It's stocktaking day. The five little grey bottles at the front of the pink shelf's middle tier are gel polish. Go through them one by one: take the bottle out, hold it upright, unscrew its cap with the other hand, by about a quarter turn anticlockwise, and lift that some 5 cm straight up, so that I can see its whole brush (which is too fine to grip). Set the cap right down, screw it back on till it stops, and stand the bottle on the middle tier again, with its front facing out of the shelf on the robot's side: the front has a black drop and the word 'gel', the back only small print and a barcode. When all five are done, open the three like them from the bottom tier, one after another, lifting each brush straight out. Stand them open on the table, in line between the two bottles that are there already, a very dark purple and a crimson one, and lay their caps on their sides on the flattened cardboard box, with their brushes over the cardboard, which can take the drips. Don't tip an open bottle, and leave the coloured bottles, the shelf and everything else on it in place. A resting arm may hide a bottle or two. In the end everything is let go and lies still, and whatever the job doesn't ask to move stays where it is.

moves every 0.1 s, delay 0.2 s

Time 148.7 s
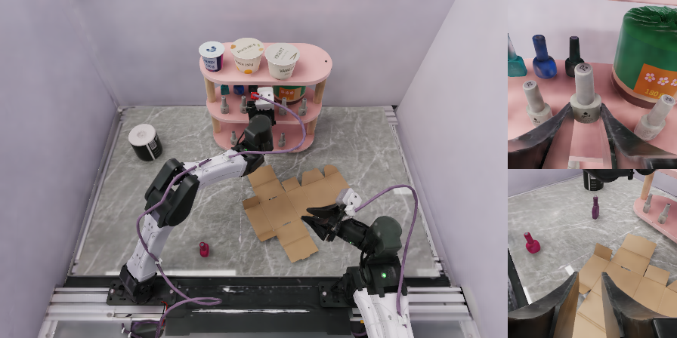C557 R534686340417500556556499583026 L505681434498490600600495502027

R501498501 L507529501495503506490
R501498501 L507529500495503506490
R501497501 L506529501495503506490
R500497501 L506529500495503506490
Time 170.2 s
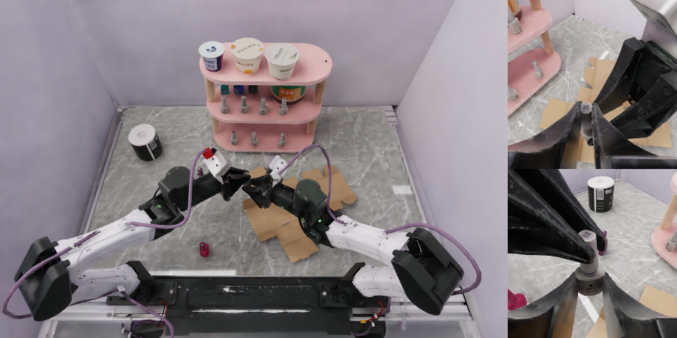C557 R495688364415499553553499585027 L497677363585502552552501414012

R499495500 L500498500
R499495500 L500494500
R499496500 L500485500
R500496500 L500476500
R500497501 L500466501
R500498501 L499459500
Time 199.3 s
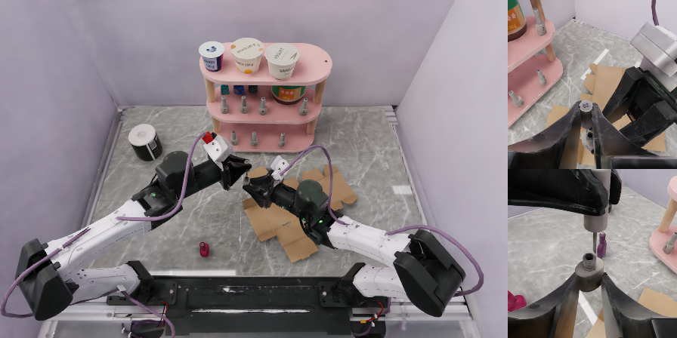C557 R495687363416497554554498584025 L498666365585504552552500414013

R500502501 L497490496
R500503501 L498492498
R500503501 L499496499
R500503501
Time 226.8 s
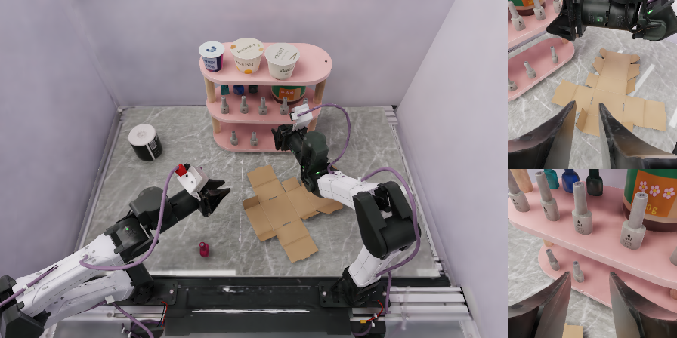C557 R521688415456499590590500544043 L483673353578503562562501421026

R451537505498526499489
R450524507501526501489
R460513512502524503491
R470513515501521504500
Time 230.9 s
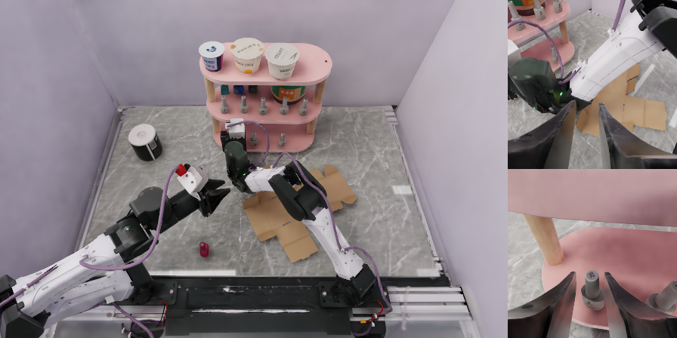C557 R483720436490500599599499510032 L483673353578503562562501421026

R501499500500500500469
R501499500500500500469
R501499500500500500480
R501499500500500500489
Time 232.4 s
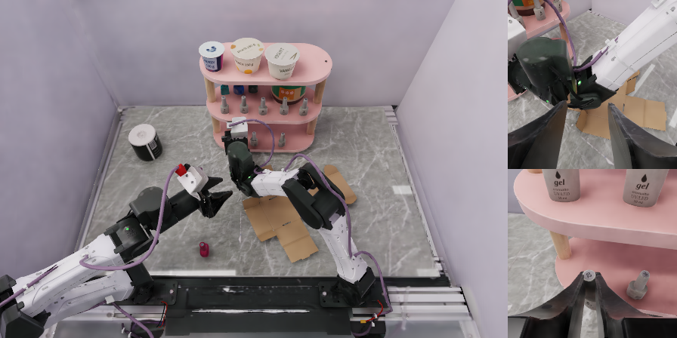C557 R485704421484500599599498516013 L483673353578503562562501421045

R512467420499465498490 L498519500497503504500
R508471417499462498490 L498537502494506507500
R506474415498460497490 L498554503491508511500
R507479416498460496490 L507555507491508511500
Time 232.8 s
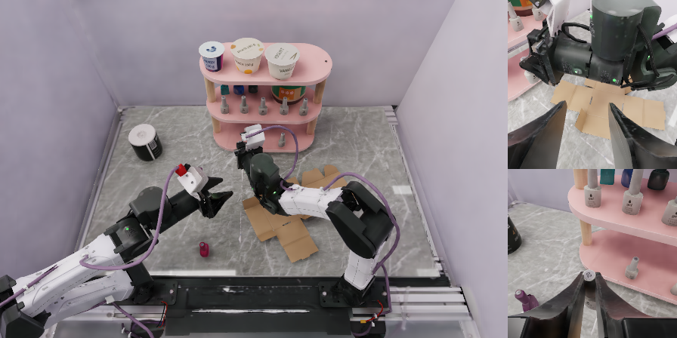C557 R491688398459498591591499540013 L483673352579503561561501421046

R507486417497460494490 L517545509493507509500
R505498432496466493490 L522529510496506506500
R503510447495473492490 L521516510499504502500
R500524468493483491490 L515504506501503500500
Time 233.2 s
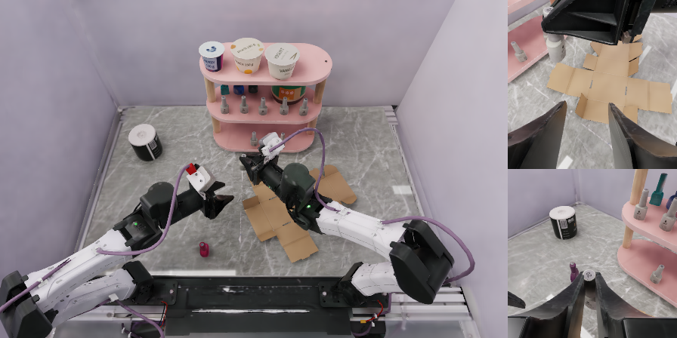C557 R493672374429492570571498571013 L484686356581516557558500418046

R498533482492490491490 L510497503502502498500
R499532492493495492490 L506493501503502498500
R501527496495498494490 L504493501503501498500
R502522498496499496490 L504495501
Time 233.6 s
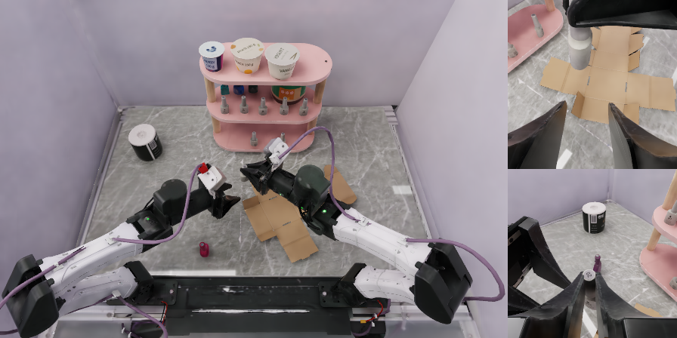C557 R493669365418494557557497582013 L487690357581519555556500417046

R503521499496500496490 L503496501
R502517499497500497490 L502497502
R501510500 L502498501
R500503500 L501498501
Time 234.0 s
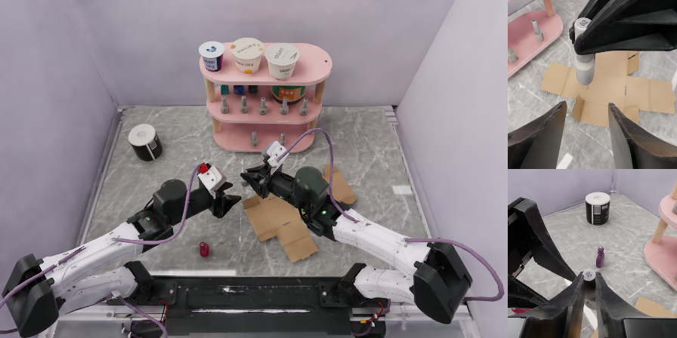C557 R494674364417500555555498583013 L488689357582517555556501417046

hold
hold
hold
hold
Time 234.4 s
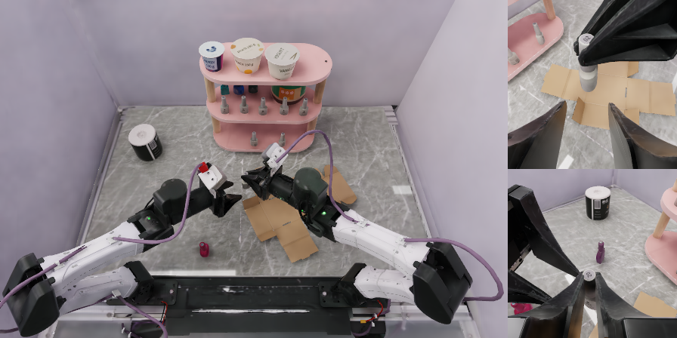C557 R494676364417501555555498583013 L488688358582516555556501417046

L502501501
L505501502
L511501506
L515500509
L518499511
L518497513
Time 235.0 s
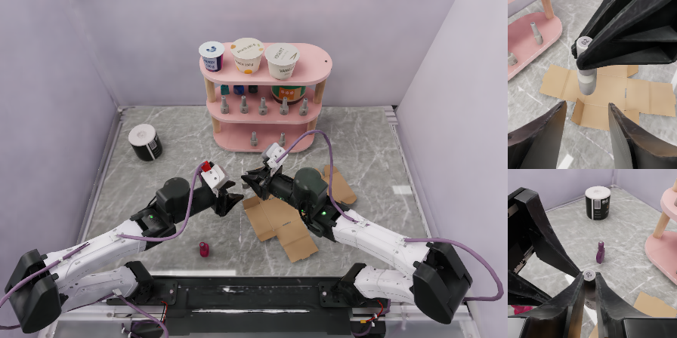C557 R494676364417501555555498583013 L490689358582517554555501417046

L514496511
L510496509
L504497506
L501497504
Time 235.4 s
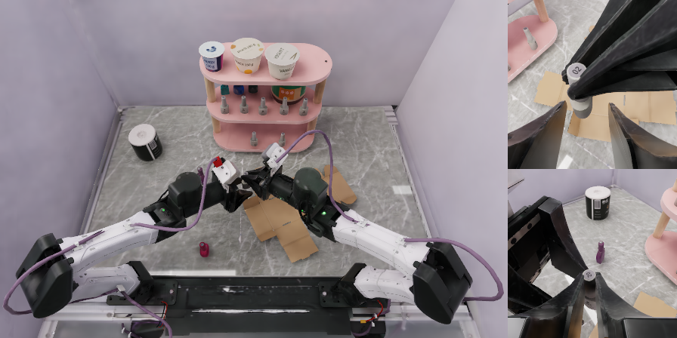C557 R494676364417501555555498583013 L496689362583518553553501415046

L500498503
L499498502
L499499502
L499500502
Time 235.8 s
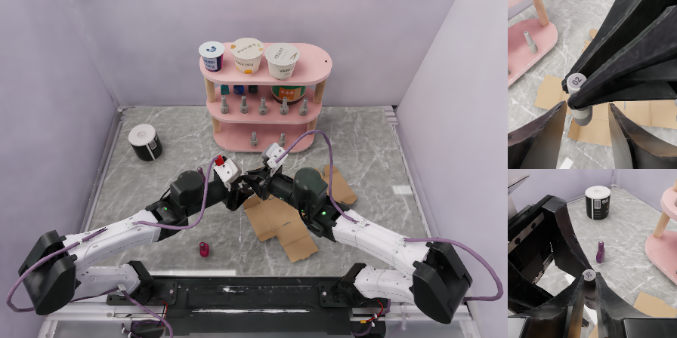C557 R494676364417501555555498583013 L497689362583517553553501415046

hold
hold
hold
hold
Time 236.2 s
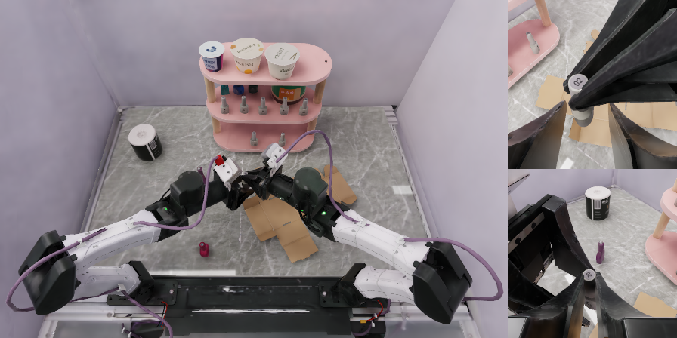C557 R494676364417501555555498583013 L497689363583517554554501416046

hold
hold
L500500500499501499460
L500500500499501500460
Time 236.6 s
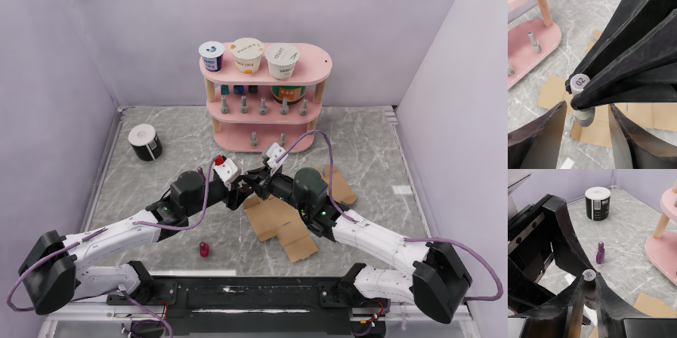C557 R494676364417501555555498583013 L497689363582516555555501417046

L500500500499501500467
L499500501499501500482
R500500500500497500490 L500500500499504500482
R500500500500493500490 L500500500499508500482
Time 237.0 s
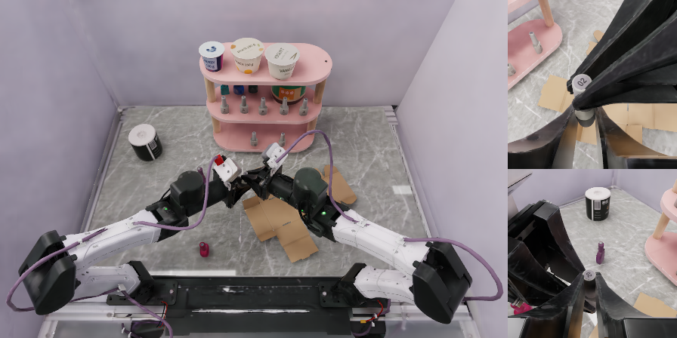C557 R494676364417501555555498583013 L497688363582516555556502417019

R500500499500485500490 L501500498499517500490
R499500498500477499490 L501500496500525500490
R498498495499470499490 L501499494500531500490
R498496493499466499490 L501497492501535500490
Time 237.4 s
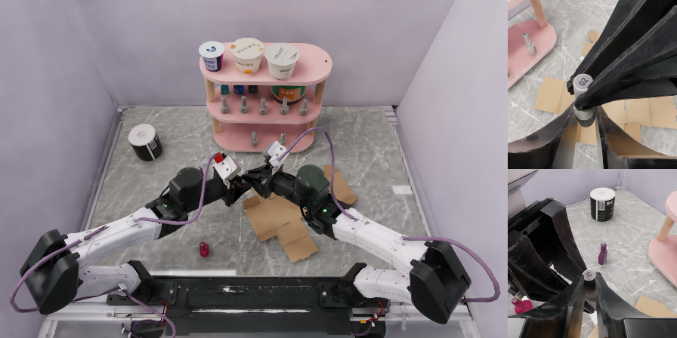C557 R494676364413500549549498587013 L497689364586517548549500413019

R498493491500464500490 L501494491502537499490
R499493489500462500490 L500495489502538499490
R498495486500462499490 L499497486502538499490
R498495484499462499490 L498497484502538499490
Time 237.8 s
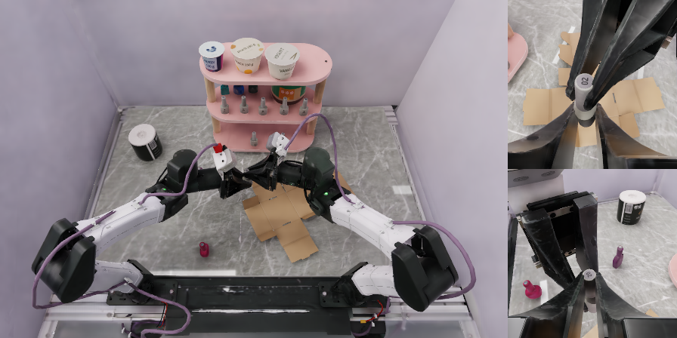C557 R494676366403500524524499597013 L498689365596517522522498403019

R499494482499468499490 L498497482502532499490
R499494482499474500490 L498498482501526498490
R500490484499482499490 L497499483500517498490
R499485487498488499490 L496499486500511499490
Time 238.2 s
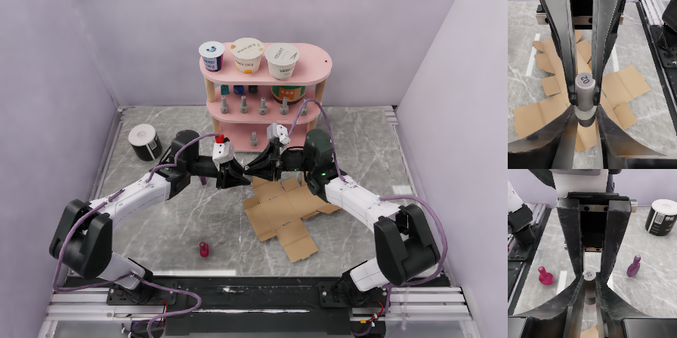C557 R493675367400499496496498600013 L499688365598516494494498400019

R499476491497493499490 L496499490500507499490
R499470494497496498490 L496500493499505500490
R500469495496497498490 L497501493499504500490
R500468494495498498490 L497502494498503500490
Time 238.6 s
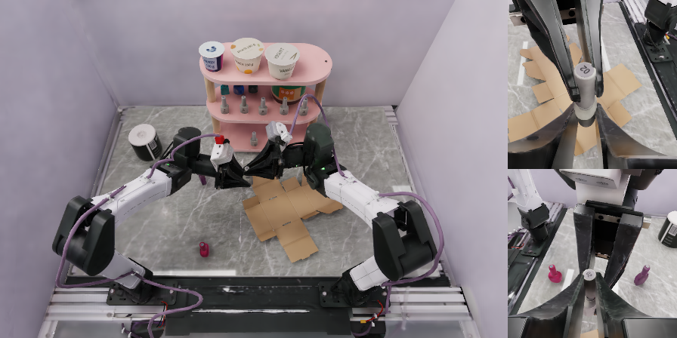C557 R493671365401498486486496599013 L499688363598515484484500401019

R501476493495498498490 L498502496
R502482492495498498490 L498501498
R502487491495498498490 L499501499
R502489491496498498490
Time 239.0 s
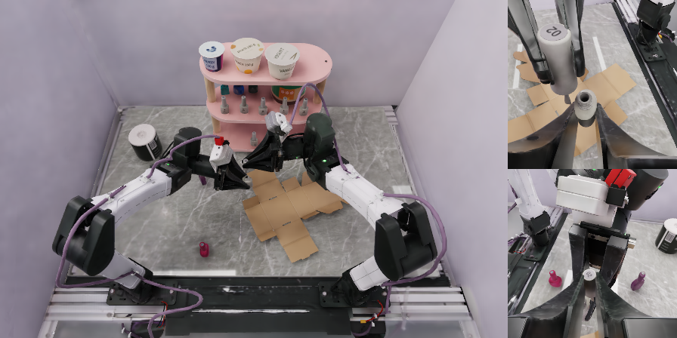C557 R493665366401498485485495599013 L499688361597514481481500402019

R502489492496499498490
R502488492497499498490
R502487492497499499490
R502488493
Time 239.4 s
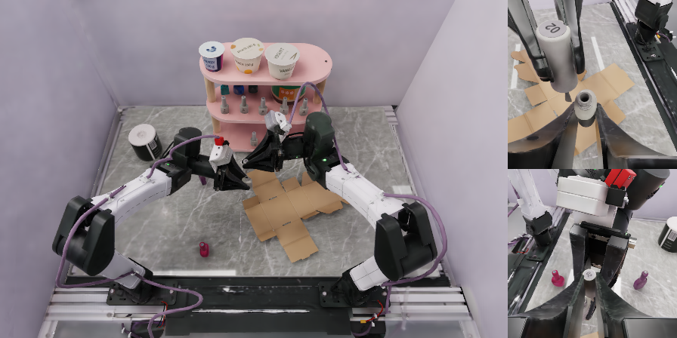C557 R493665365401499484485498599013 L499688361597514480480499402019

R501494494
R500501497497499499490
R499505499496499498490
R499505500497499499490
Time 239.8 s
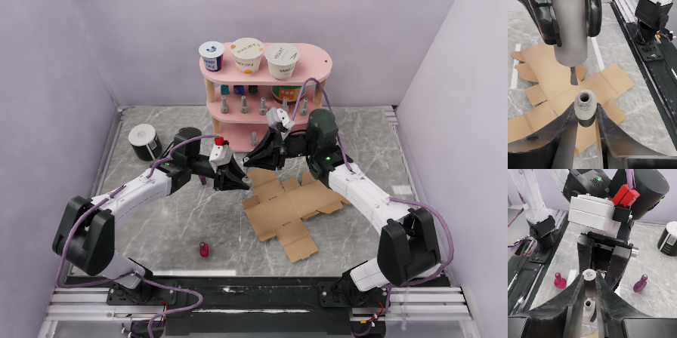C557 R493661364401499484484497599013 L499688361597514480480499402019

R499504501
R498502501
R498502502
R498502502
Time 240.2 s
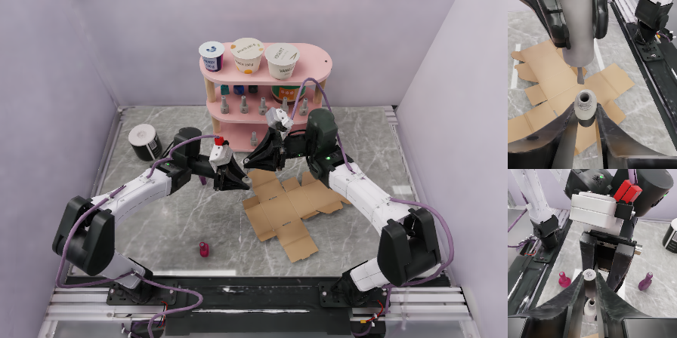C557 R493661363401499483483500599013 L499688361597514480480499402019

R498502502
R499502502
R499501501
hold
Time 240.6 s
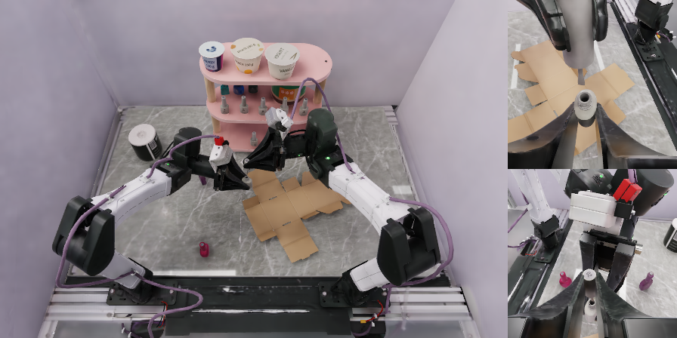C557 R493662363401499483483501599013 L499688361597514480480499402019

hold
hold
hold
hold
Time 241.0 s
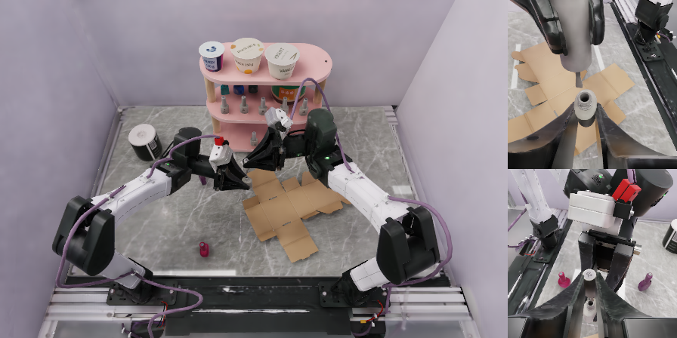C557 R493662363401499483483500599013 L499688361597514480480499402019

hold
R500496500 L500507500
R500491500 L500514500
R500479500 L498529501500498501490
R500468500 L496541502
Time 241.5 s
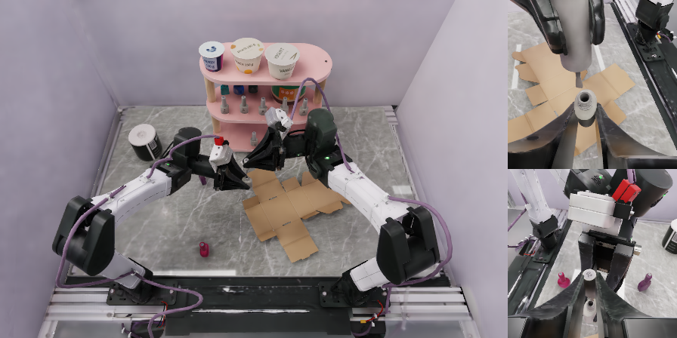C557 R493661363401499483483499599013 L499688361597514480480499402019

R500469499 L481544511500490501490
R501477498497501498490 L467541520501483501490
R501492498495501497490 L447529530502474500490
R501500499495501497490 L436515536504468500490
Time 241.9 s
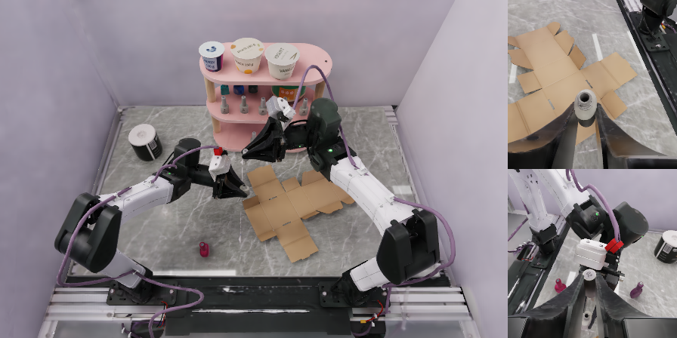C557 R493652364401498483483495598013 L495700361598516485485496401019

R501502499497501498490 L430505538506466500490
L430502538507465500490
L443516531505471501490
L455531524503477501490
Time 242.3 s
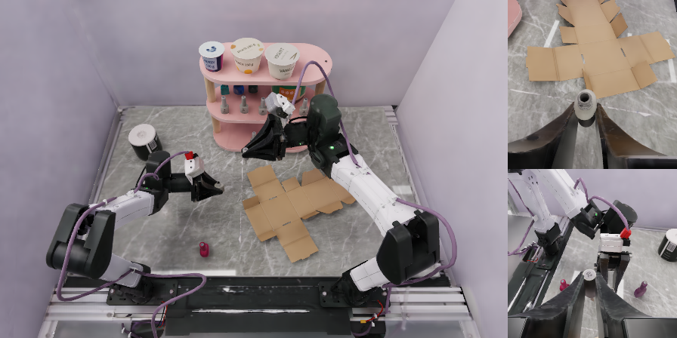C557 R493651364401499483483499599013 L473709372597518518519495402019

L475546515503487501490
L489557510503494500490
R501497500 L497553507504497500490
R501497500 L500540506507499500490
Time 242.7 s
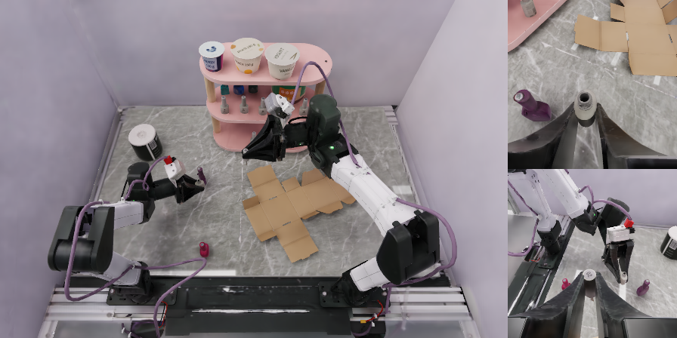C557 R493651363401500483483501599013 L459717378590519540541496409019

R501498500 L501519509511499500490
R501498500 L501509509511500500490
L501506507509500500490
L501507504506500500490
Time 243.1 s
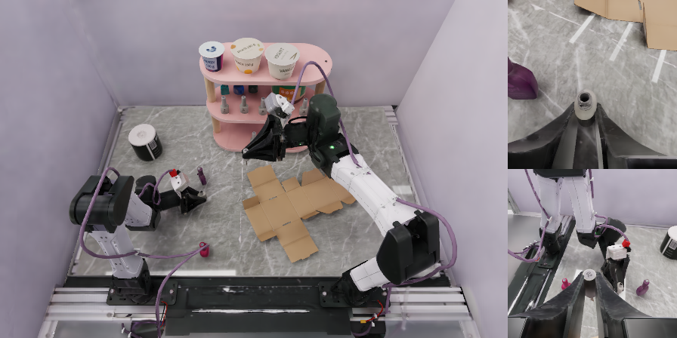C557 R493651363401500483483500599013 L458735377589521541544492410019

L501506502504500500490
L501504501
hold
hold
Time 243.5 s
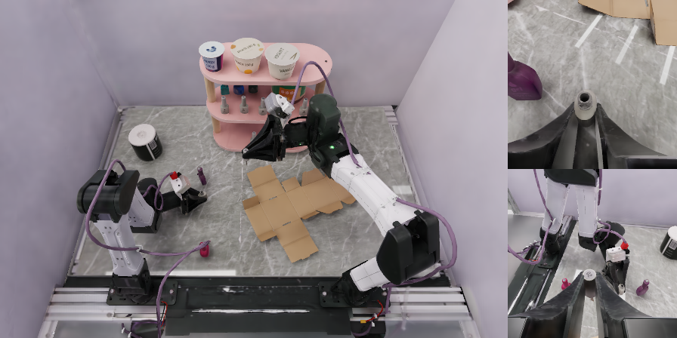C557 R493651363401500483483500599013 L458738379589518543544498410019

L501503499
L501504498
L501504498
L501502498
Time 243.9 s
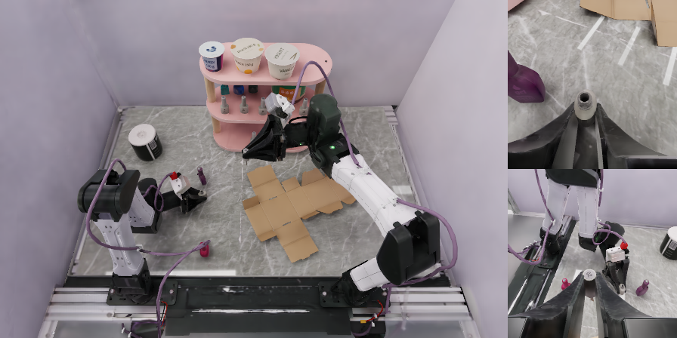C557 R493651363401500483483500599013 L458737380589517543544500410019

hold
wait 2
L501499500500501500529
L501499500500501500529
L501499500500501500526
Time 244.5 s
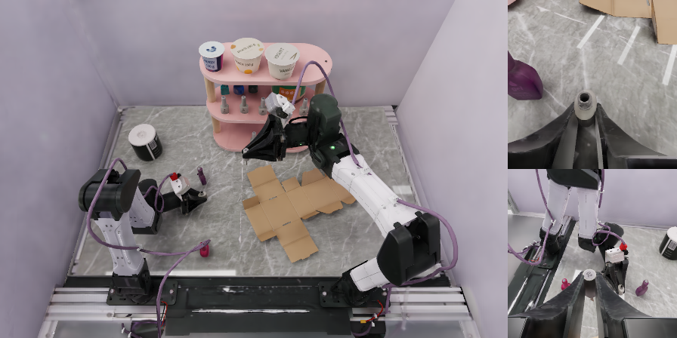C557 R493651363401500483483500599013 L458738379588518543544499410019

hold
L496499499500499500500
L491499499
L487492498500497500500
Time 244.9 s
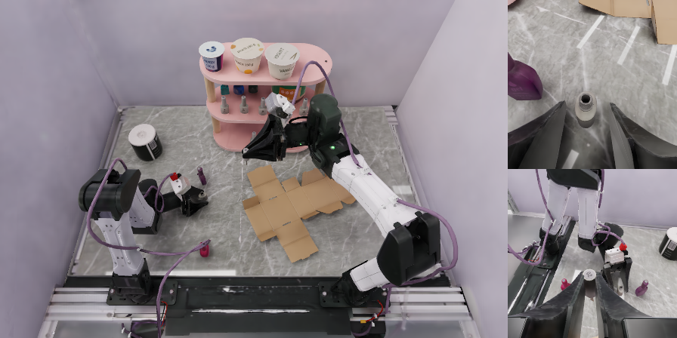C557 R493651363401500483483499599013 L458738379588518543544499410047

L484484498500496500500
L488464498
L493448498
L497441496
L497442495496500500500
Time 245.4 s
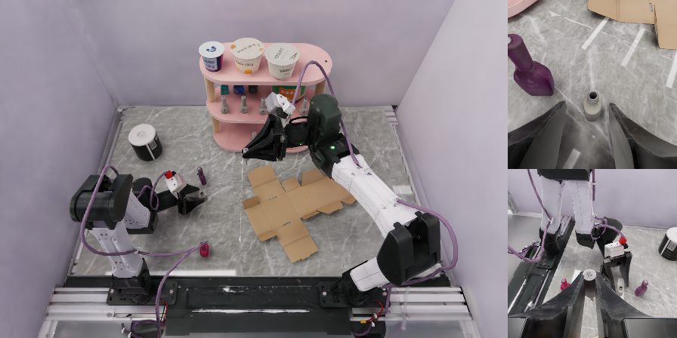C557 R493651363401500483483499599013 L455731380587517547548501412047

R501507500500502497490 L498453485492500500500
R503512501500505494490 L499462473490498500500
R509531501500514483490 L500468452489497500500
R516546501500522474490 L502469439490495500500
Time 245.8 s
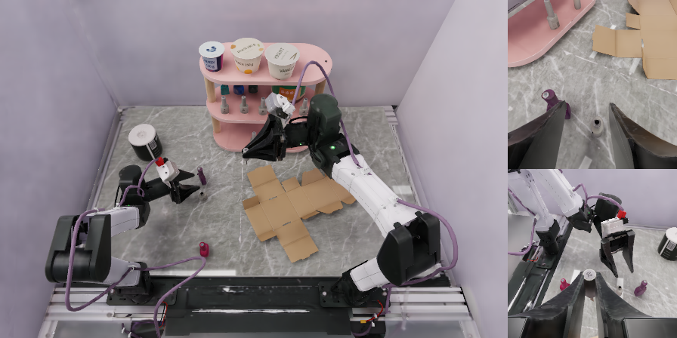C557 R493651363401500483483499599013 L455712380587513548548507412047

R522561499498529465490 L503471428489493499500
R526574497496532459490 L503479424486492499500
R529583499491534456490 L501491431483491499500
R533592501486537454490 L499496440480491500500
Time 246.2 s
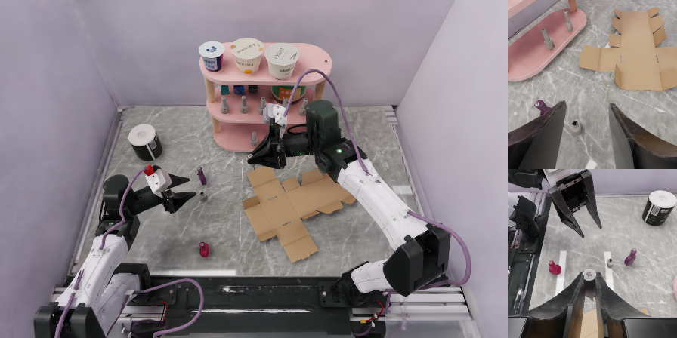C557 R497660364402520505505498600013 L456691361586509551549513414047

R537599503480538454490 L497500462482491501500
R540599502477540454490 L494503479484491502500
R540596502474541457490 L492509494487491502500
R540597500470541458490 L492508500491492502500
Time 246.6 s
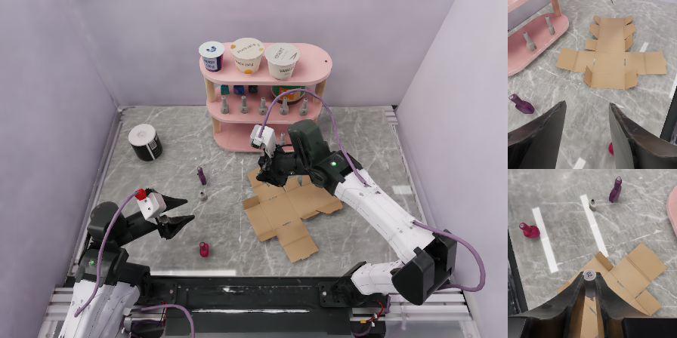C557 R504679363423556530535498594013 L458685341585510551551508414047

R538592498469539462490 L494502501495495501500
R536584496469537466490 L496497501499497500500
R525570497473529473490 L497494501
R515559500477521479490 L498493501
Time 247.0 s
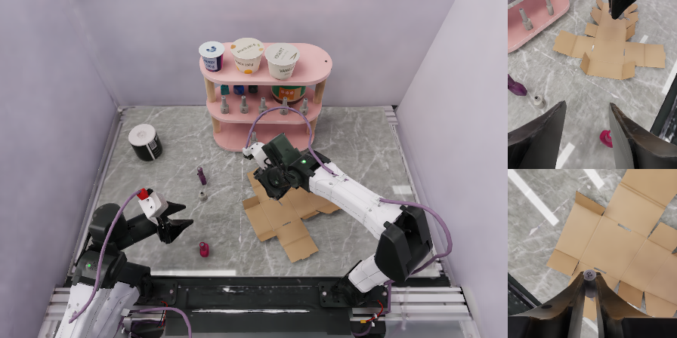C557 R514706363463587531565501576013 L457689340582518554555501417047

R506551503482514484490 L498493501
R502548504484508486490 L499495501
R502540503486506489490 L498498501
R503533502488504491490
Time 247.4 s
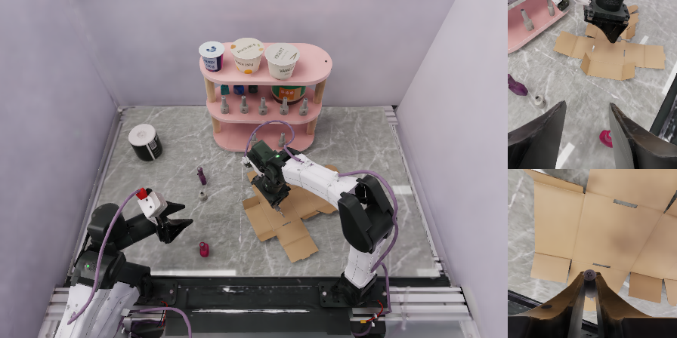C557 R516724364487598516578501563013 L456687340582517555556501417047

R504524499490503493490
R504519497491503494490
R504514496492502494490
R505511494493502495490
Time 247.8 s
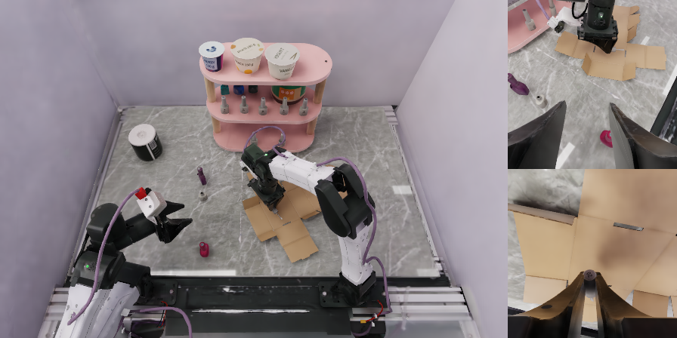C557 R515734366493599508579500561013 L456687340581517556557501418047

R506508493493502495490
R507506492494502496490
R507506492494502496490
R507506492494502496490
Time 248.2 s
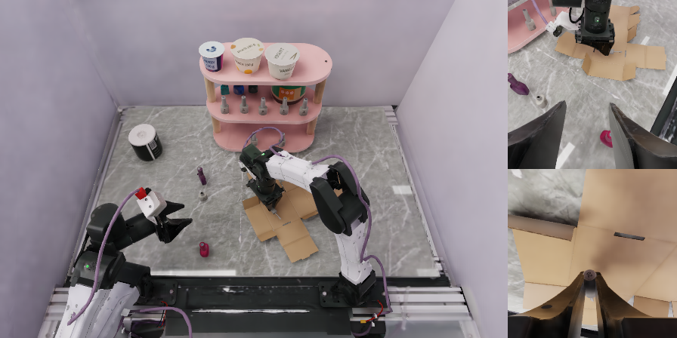C557 R515735367495600507579500561013 L456687340581517556557501418047

R507506492494502496490
R506506493495502497490
R505503494496502498490
R502501497
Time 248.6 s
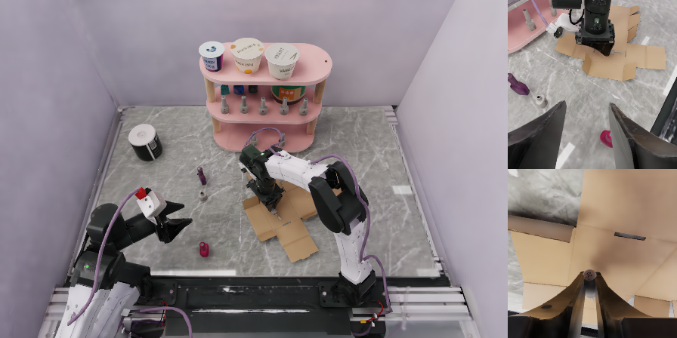C557 R515736366496600505580500560013 L456687340581517556557501418047

R500500498
hold
hold
hold
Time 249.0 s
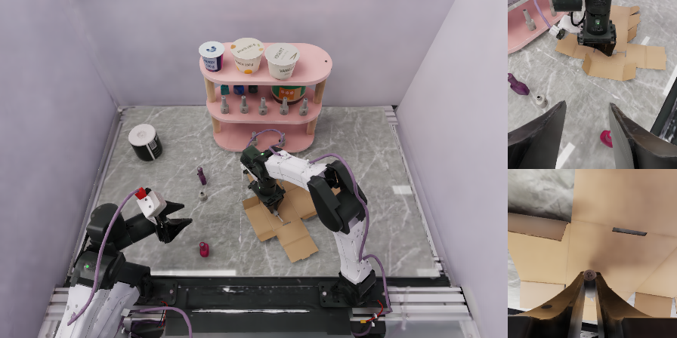C557 R517737365498600502581500559013 L456687340581517556557501418047

R497500503
R496500506
R495500509
R495500509
R498500506
R500500502
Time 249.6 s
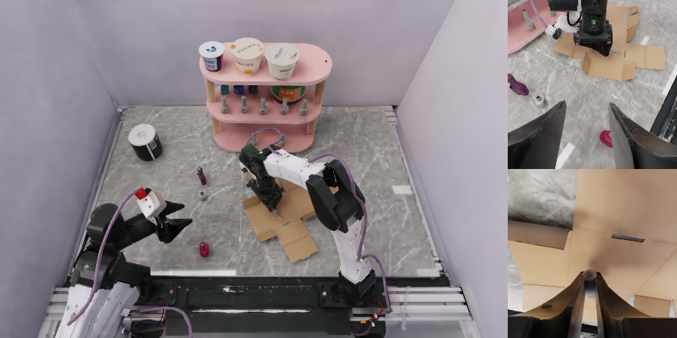C557 R515737367498600503581500559013 L456687340581517556556501417047

hold
hold
hold
hold
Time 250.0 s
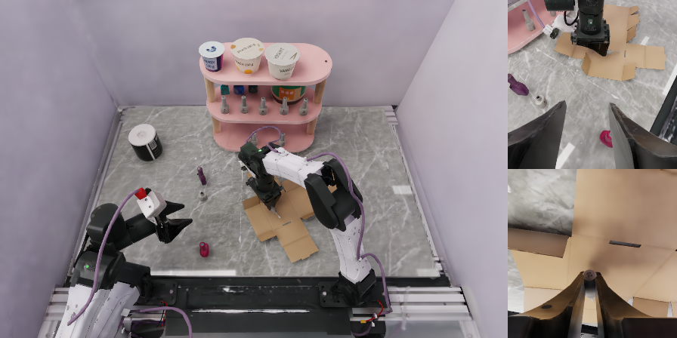C557 R515737368498600503581500558013 L456687340581517556556501417047

R500499499500499500514
R500499499500499500513
R500499500500499500511
hold
R501492499
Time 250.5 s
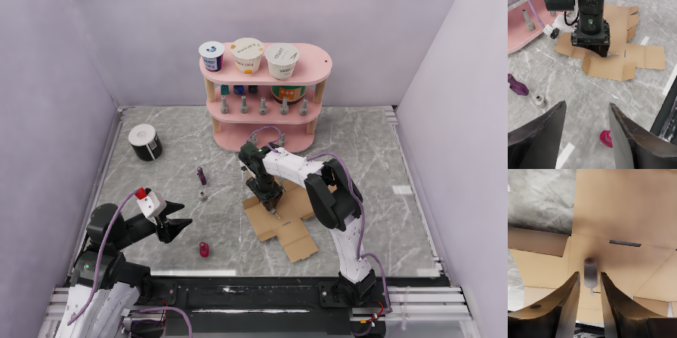C557 R515737368498600502581500558025 L456687340581517556556501417047

R502486497
R504471494502499501500
R506457491505499503500
R510443485514500510500
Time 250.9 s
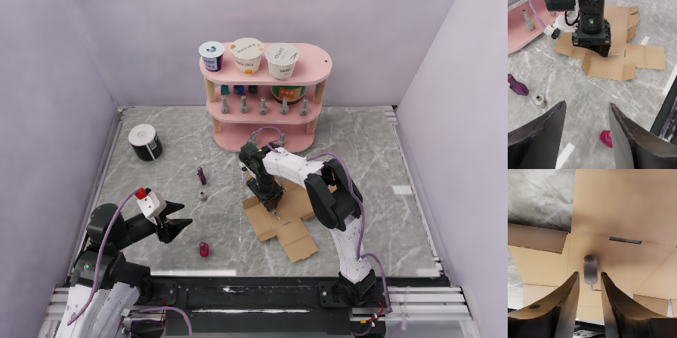C557 R516736367499600501581500559025 L456687340581517556556501417047

R513433480523500516500
R514436483532502521500
R509443496538505525500
R491463531544511527500
